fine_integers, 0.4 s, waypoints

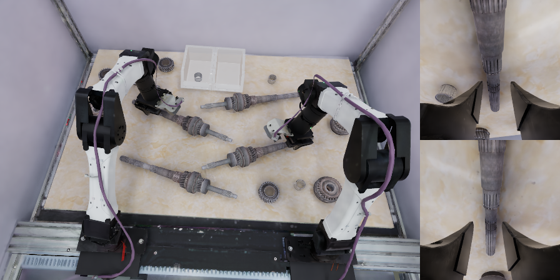R 340 -251 42, -14 31 -94, 93 37 -2, 46. L 466 257 30, -6 -15 -99, -91 41 -1, 46. Camera -81 16 840, 46 2 -89, 4 -100 0
33987,-25090,4235,-15987,-23381,-2500,4638,46579,25651,3021,16293,-25279,1490,4616

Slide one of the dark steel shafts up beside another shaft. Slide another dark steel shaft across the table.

34835,-24980,2917,-16089,-23688,-2766,4565,46808,25424,2218,16229,-25160,1391,4632
